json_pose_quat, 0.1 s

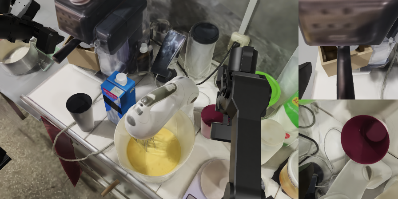R 469 -149 202, 41 19 -89, -80 -39 -45, 86. L 346 365 290, 77 2 -64, 2 -100 -1, 86. Camera 47 -211 789, 46 33 -82, 59 -81 0
{"right": {"position": [0.469, -0.149, 0.202], "rotation": [0.193, -0.824, 0.516, -0.128], "gripper": 0.086}, "left": {"position": [0.346, 0.365, 0.290], "rotation": [0.007, -0.906, -0.005, -0.422], "gripper": 0.086}}

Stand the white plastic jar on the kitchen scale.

{"right": {"position": [0.475, -0.160, 0.201], "rotation": [0.192, -0.847, 0.471, -0.154]}, "left": {"rotation": [0.007, -0.907, -0.006, -0.422]}}
